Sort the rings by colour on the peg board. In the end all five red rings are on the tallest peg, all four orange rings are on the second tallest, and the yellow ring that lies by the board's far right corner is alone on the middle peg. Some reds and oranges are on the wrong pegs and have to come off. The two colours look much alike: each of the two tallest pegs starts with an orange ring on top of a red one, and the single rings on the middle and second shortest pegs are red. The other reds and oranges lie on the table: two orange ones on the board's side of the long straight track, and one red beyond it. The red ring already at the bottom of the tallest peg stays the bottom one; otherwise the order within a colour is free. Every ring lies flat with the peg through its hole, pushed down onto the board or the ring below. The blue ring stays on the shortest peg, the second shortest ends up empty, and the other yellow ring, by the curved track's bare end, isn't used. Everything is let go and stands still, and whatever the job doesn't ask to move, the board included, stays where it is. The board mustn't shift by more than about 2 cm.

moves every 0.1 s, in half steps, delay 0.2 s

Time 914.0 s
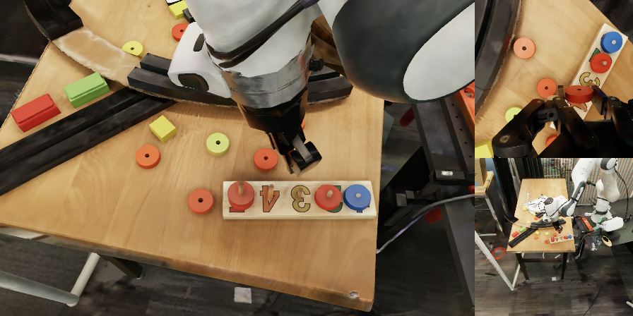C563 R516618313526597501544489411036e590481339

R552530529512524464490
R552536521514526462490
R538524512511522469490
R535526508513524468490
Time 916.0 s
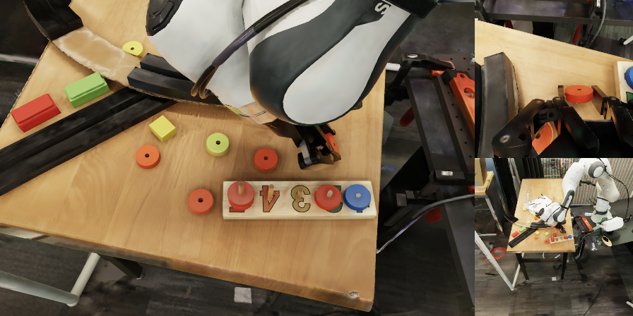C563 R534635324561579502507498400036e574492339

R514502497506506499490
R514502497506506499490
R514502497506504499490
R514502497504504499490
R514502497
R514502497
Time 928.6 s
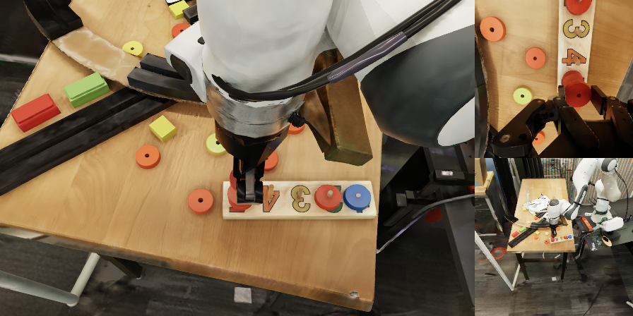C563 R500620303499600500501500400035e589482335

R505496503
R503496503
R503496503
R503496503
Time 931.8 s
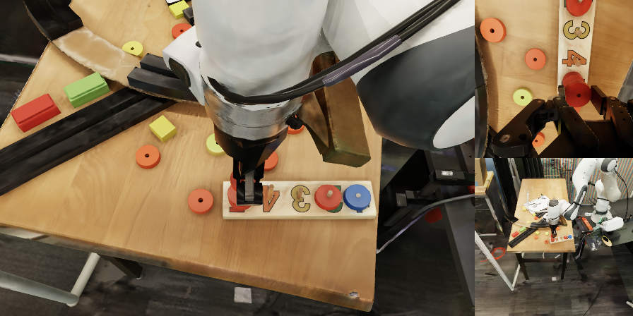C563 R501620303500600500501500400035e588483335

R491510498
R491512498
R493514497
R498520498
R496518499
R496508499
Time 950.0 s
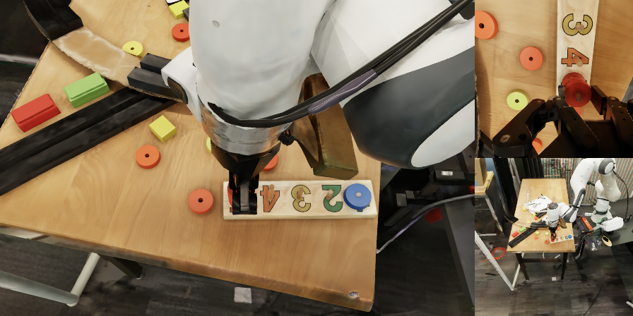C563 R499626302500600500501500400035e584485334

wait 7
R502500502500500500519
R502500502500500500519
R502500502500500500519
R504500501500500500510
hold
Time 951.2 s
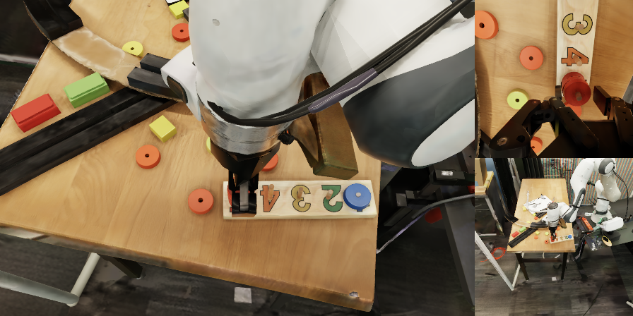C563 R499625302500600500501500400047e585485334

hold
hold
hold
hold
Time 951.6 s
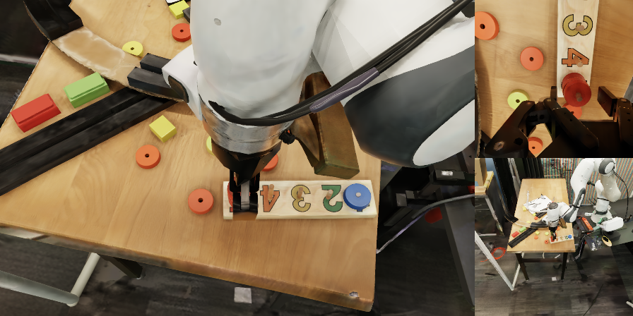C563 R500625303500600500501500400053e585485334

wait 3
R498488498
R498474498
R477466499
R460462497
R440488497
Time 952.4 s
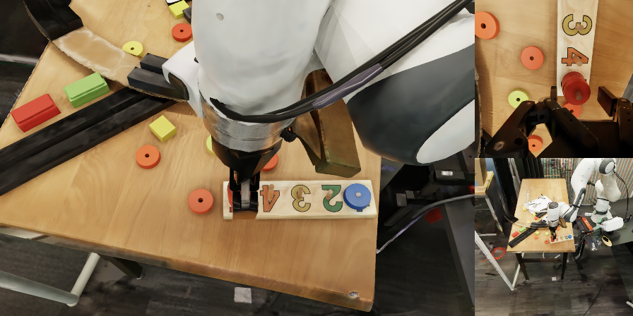C563 R499624302499600500501500400053e585485334

R426514498
R430534500503500493500
R442558499503498493500
R455570500503496493500
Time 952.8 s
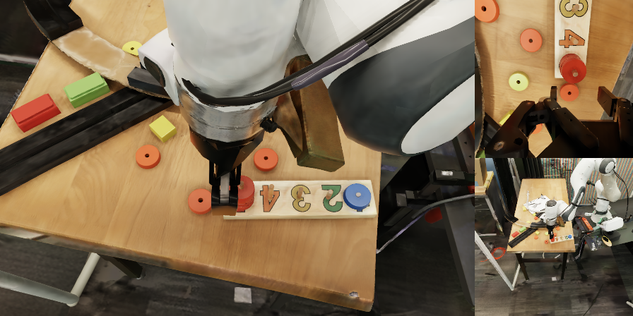C563 R492620302497600499500499400053e585485334

R465570498501496494500
R471556498501498494500
R473548498
R475540498
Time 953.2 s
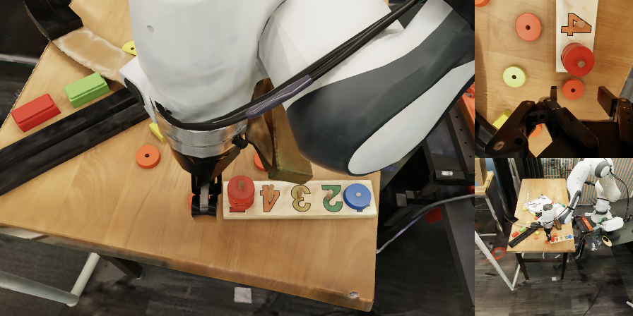C563 R488627302499600500500500400053e578490332

R479538499
R481536498
R481534498
R482534500
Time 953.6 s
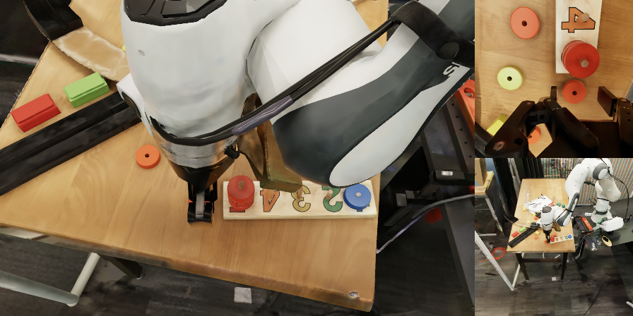C563 R487631302500600501500501400053e575493332

R482534500
R482530500
R484526500
R483520498
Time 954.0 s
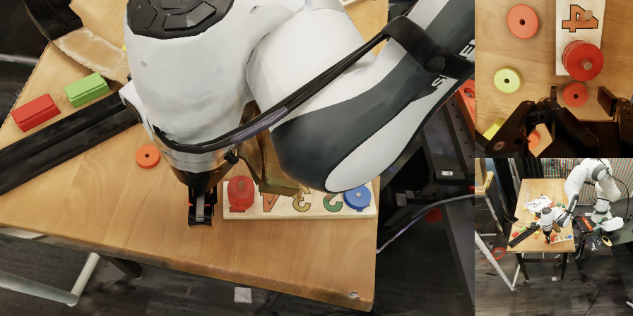C563 R487634302500600501500501400053e574494331

R483516498
R484516500
R484516500
R485516499
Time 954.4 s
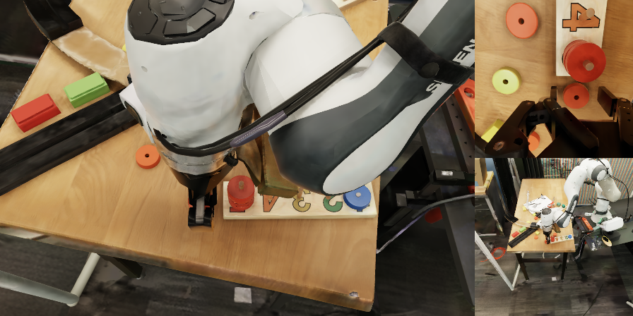C563 R487634302500600501500501400053e573495331

R490512500
R494506501
hold
hold
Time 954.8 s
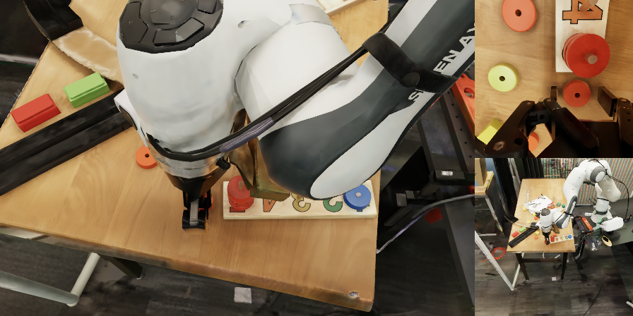C563 R485637302500600500500500400053e572496331

R504496499
R505496497
R505496497
R506496499
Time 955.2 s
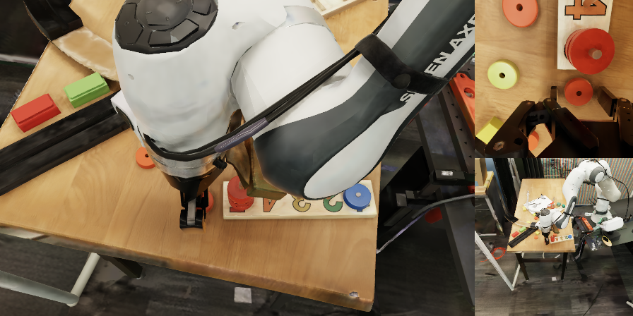C563 R484637302500600500501500400053e571497331

R506496499
R506496499
R506496501
R506496501
R504496501
R505496503
R504496501
R506496501
R506498501
R504500501
R504500501
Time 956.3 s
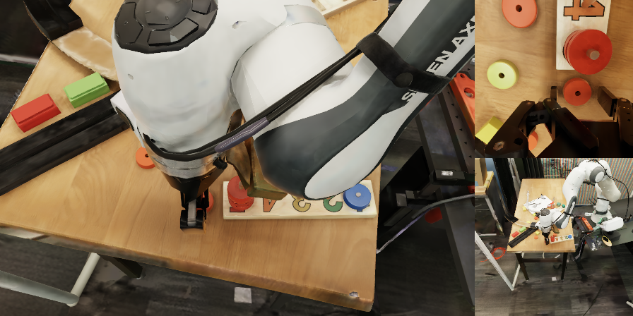C563 R485637302500600500501500400053e571497331

hold
hold
hold
hold
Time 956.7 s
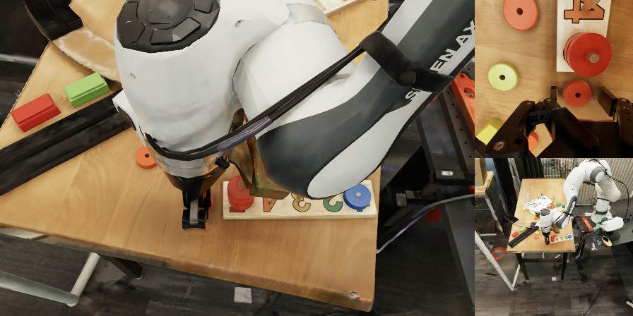C563 R485636302500600500501500400053e571496331

hold
R498500498498500500466
R498500498498500500466
R498500498498500500469
R500500498500498500479
R500502498500498500485
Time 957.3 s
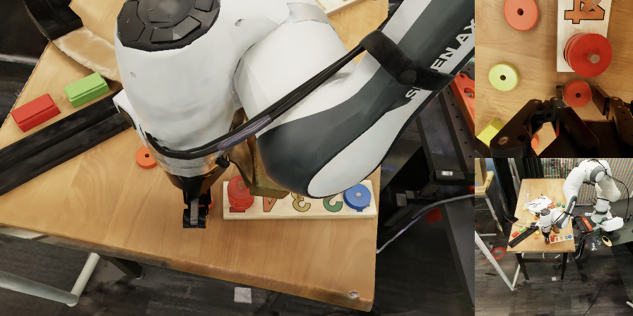C563 R485636302500600500501500400038e571496331

R500502498500498500485
R500502498500500502485
hold
hold
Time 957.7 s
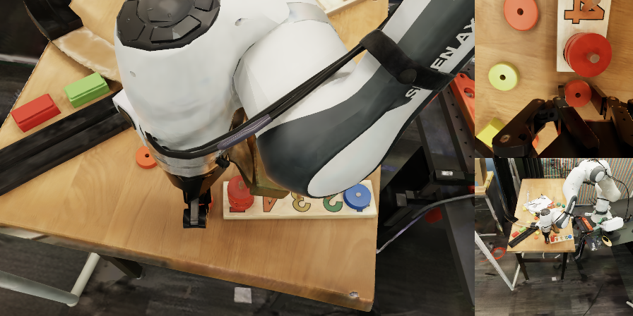C563 R485636302500600500501500400035e572496331

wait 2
R498486498
R498472498
R504436501
R511406504
R543380507
R574364508
R600392508
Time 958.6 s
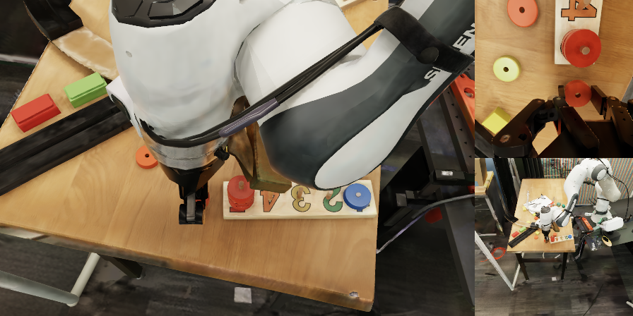C563 R484629301498600500502500400035e576493332

R615424509
R615456511
R603492511
R584510509
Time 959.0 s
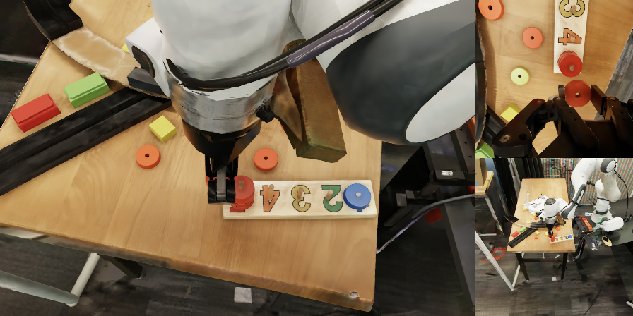C563 R495614301498600500503500400035e588483335

R563520506
R542518503
R523520501
R510518498
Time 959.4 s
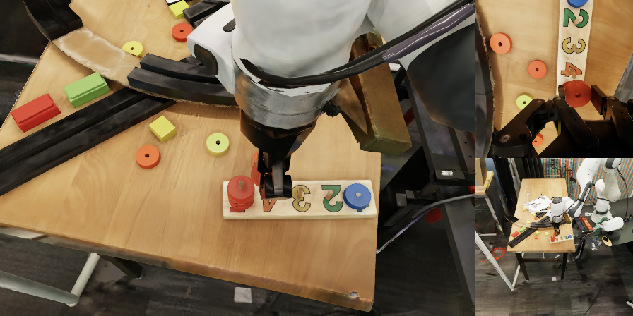C563 R508615303501600501504501400035e596479336

R503518497
R499518496
R497520495
R494516493
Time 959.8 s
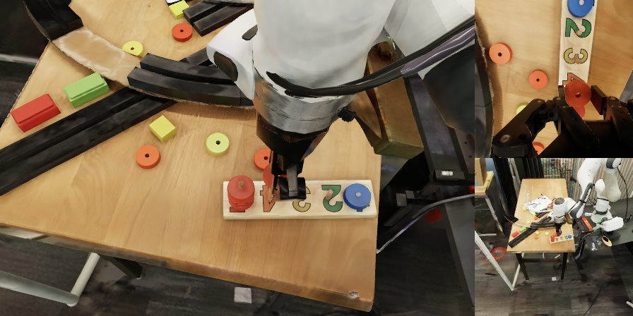C563 R511618304500600500503500400035e596478336

R492520492
R490522492
R488522492
R488518492
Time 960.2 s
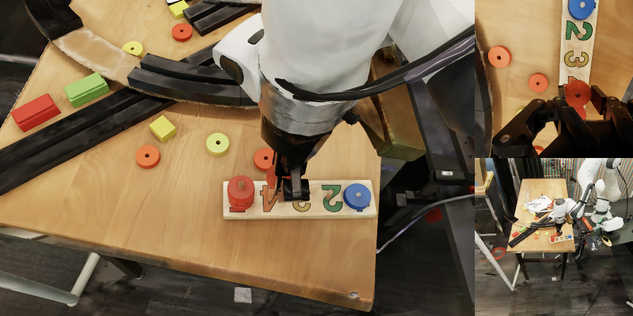C563 R512620304500600500503500400035e596479336

R488512492
R486508493
R486506493
R488506494
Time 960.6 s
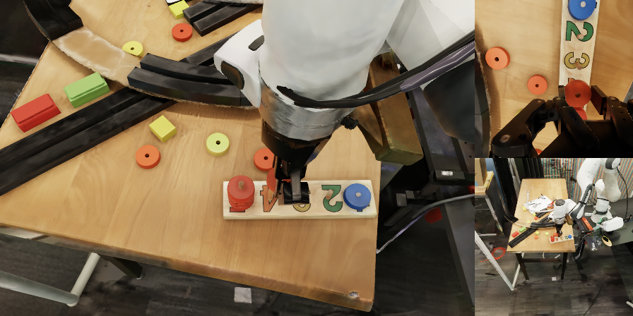C563 R512621304500600500503500400035e595479336

R489506496
R489504498
R492502500
R496500501
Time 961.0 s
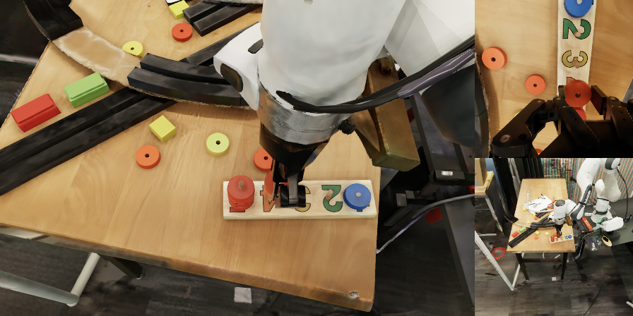C563 R512622303500600500501500400035e594480336

hold
hold
hold
hold
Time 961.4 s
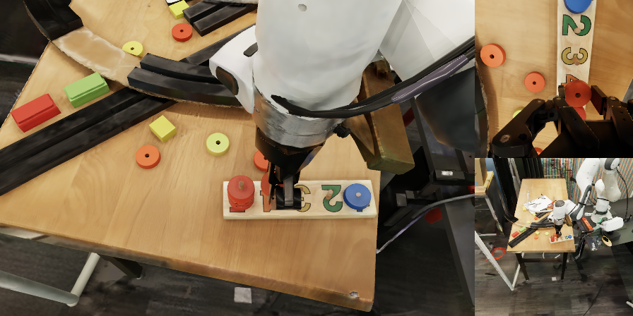C563 R511622303499600500501500400035e593480335

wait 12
R498498500
R494500501
R494500501
R496500499
R496502499
R496502499
R496504499
R496506499
R496506499
R496506499
R496508499
R496508499
R496508499
R496508499
R493506497
R493506497
R493508497
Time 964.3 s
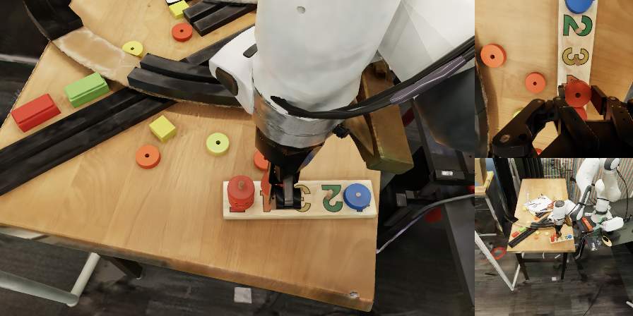C563 R511623303499600500501500400035e593480335

R496508499
R496510499
R496508499
R496510499
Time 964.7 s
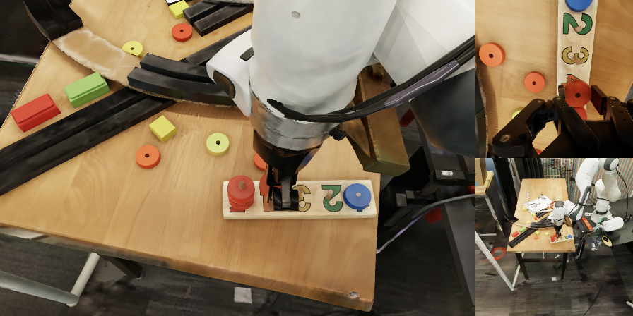C563 R510624303500600501501501400035e592481335

R493514497
R493512497
R493514497
R493516497
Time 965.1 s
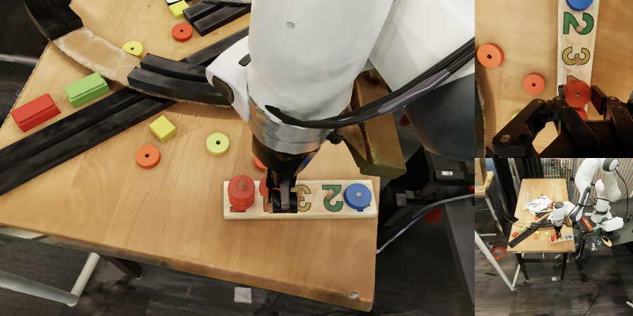C563 R510626303501600501501501400035e590482335

R493512497
R494514499
R494514499
R494510499
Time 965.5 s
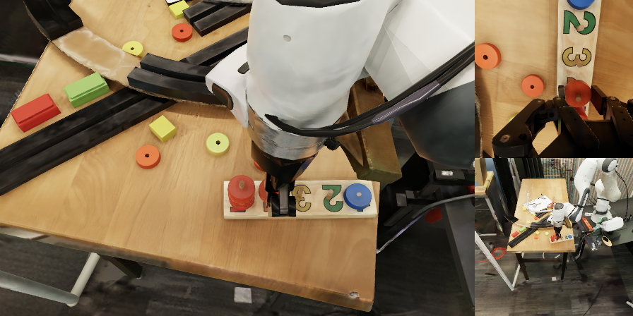C563 R510628303501600501502501400035e589483334

R494512499
R494514499
R494512499
R496514501
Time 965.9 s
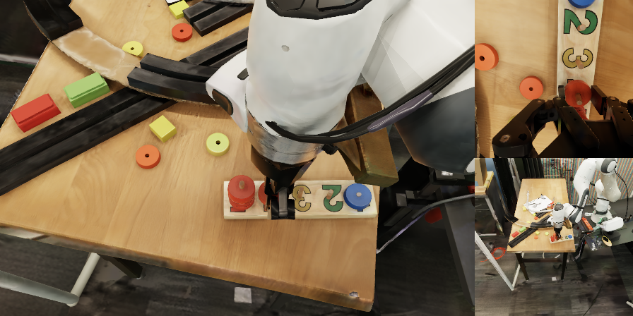C563 R510630303501600501502501400035e587483334

R497514503
R498512502
R497506503
R497502503
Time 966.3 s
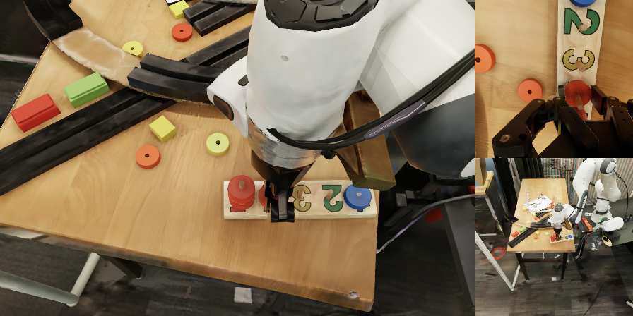C563 R510632303501600501502500400035e586484333

R497498503
R497498503
R497498503
hold
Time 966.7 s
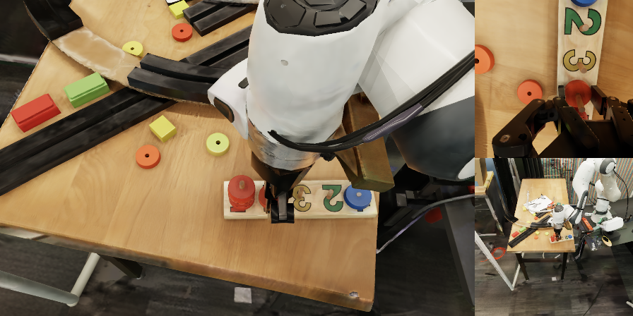C563 R510633303501600500502500400035e585485333

hold
hold
R504500499
R504500499
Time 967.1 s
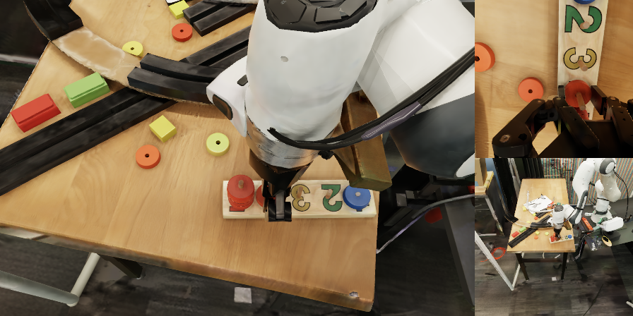C563 R509633303500600500501500400035e585485333

R504498499
R504498499
R504498499
R504498499
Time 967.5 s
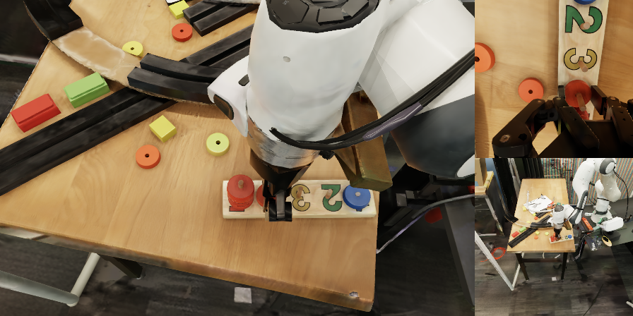C563 R509633303499600500501500400035e585485333

R504498499
hold
hold
hold
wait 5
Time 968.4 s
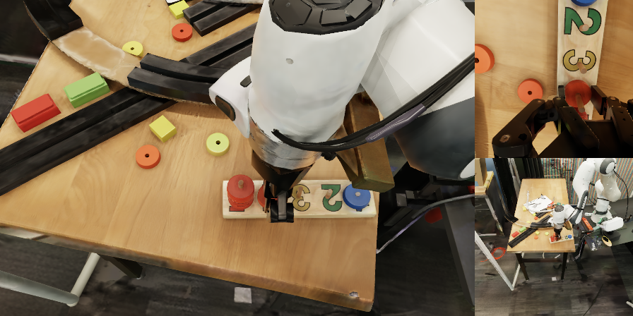C563 R510633303499600500501500400035e585485333

hold
R498498500500500498519
R498498500500500498519
R498498500500500498519
R498498500500500498511
hold
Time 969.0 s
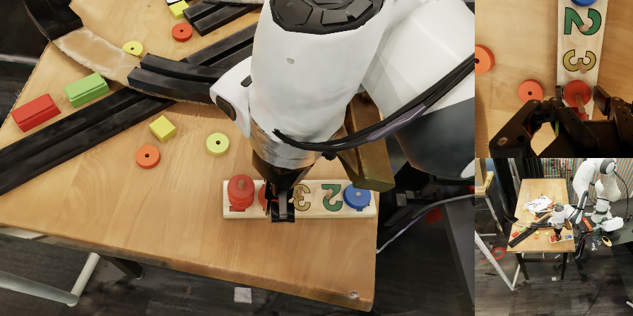C563 R510633303499600500501500400047e586485333

hold
hold
hold
hold
hold
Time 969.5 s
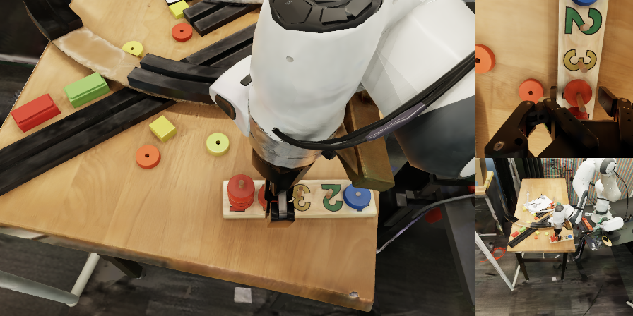C563 R510633303499600500501500400054e586485333

hold
R501500496
R501494496
R500488498
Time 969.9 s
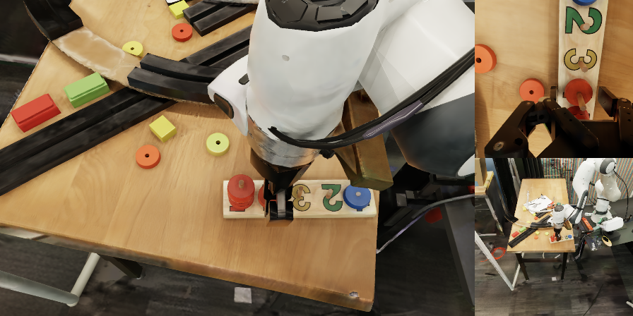C563 R510633303500600501501501400054e586485333

R500474500498482500500
R500460502498466502500
R501444512500456502500
R503432520500450502500
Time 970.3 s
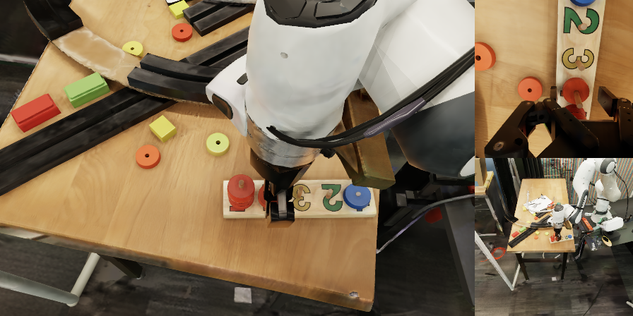C563 R510631302500600500505500400054e587484334

R505432538500448500500
R505436550500446500500
R506458564500446500500
R508480572500446502500
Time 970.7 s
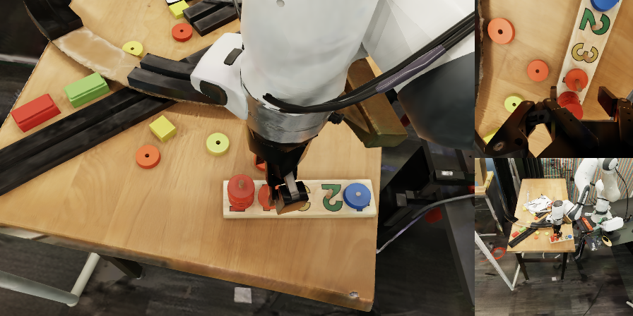C563 R508622305500600500529500404054e592481337

R509508566500446502500
R509530557500446502500
R507550537498446502500
R503564520498446502500
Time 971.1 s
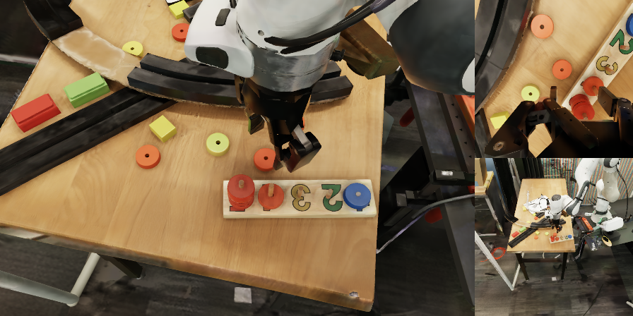C563 R508618315501600500554500416054e595478340

R497556505499462504500
R493560497499462504500
R489556496499462506500
R487548499499464506500
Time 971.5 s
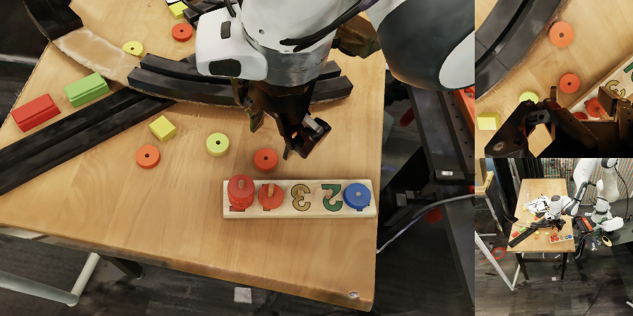C563 R510624319502600500572499430054e593480341

R486546501499464506500
R486542501499464506500
R484540502499466506500
R484534500499472506500
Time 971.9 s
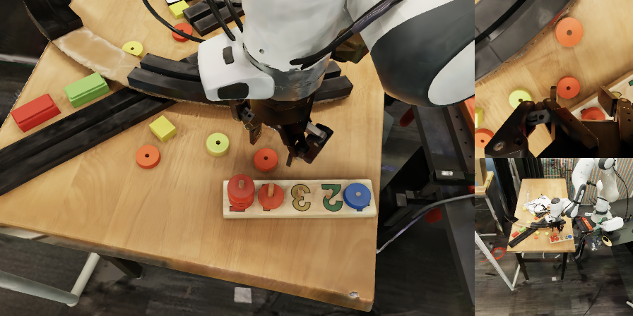C563 R511629319503600500582498443054e589482342

R483532498499482506500
R483532498500488508500
R483530498500494508500
R483528498499494506500
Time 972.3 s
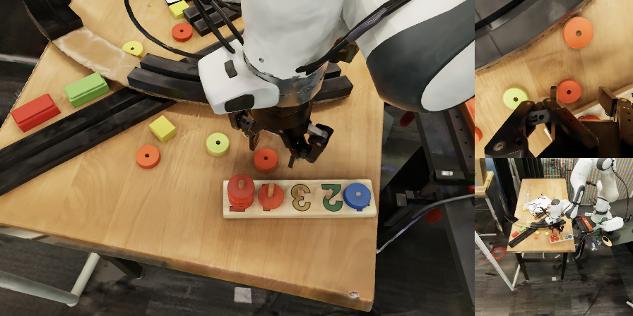C563 R511632319503600500588497453054e586483342

R484526500499496506500
R484522500501496506500
R484518500501496506500
R484516500502496508500
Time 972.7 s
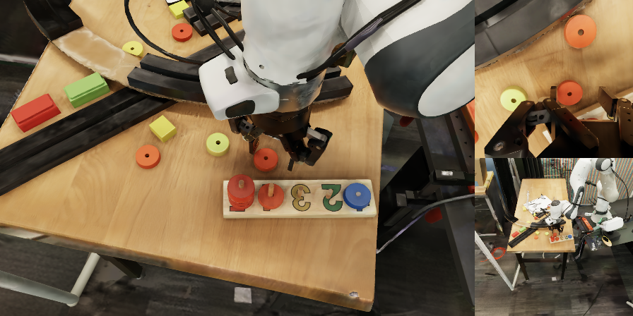C563 R511634319503600500589497454054e585484342

R484516500500498508500
R484516500499498506500
R488514501
R492512502
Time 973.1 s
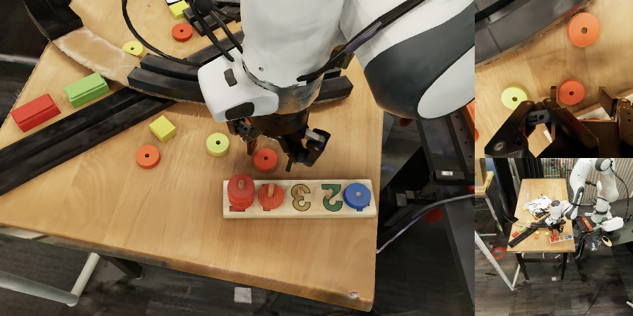C563 R510635319501600500590499455054e584484342

R495506503
R497500503
hold
R500496500
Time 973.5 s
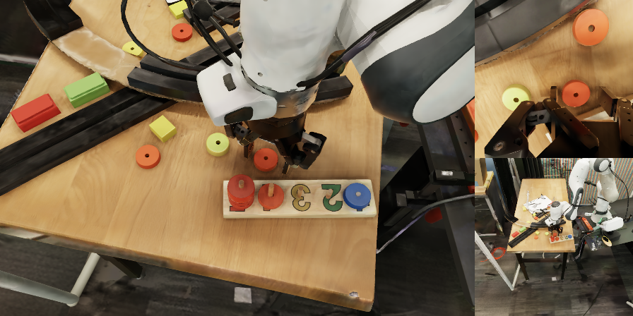C563 R509637319500600500590500456054e582485342

hold
hold
hold
hold
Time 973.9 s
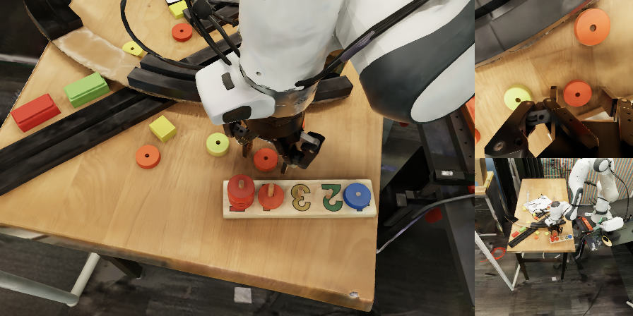C563 R509637319500600500590500456054e582486342

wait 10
R502498500502500500466
R502498500502500500466
R504498499500500500469
R502498502500500500479
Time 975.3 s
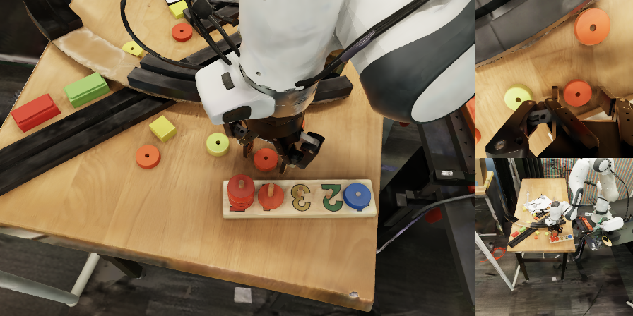C563 R509637319500600500590500455046e582486342

R503500503500500500484
R503500503500500500484
R500500502500500500484
hold
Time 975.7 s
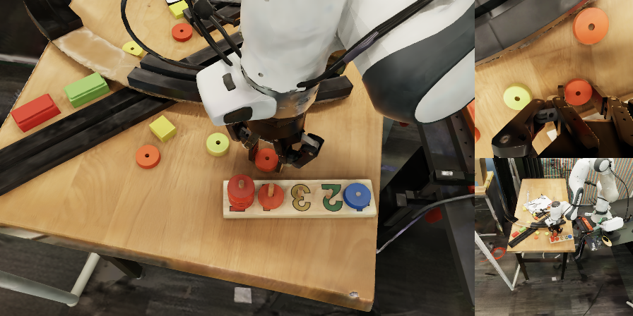C563 R509636319500600500590500456036e583485342

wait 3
R500496500
R500492500
R500484500
R502476500
R502466500
R504458499
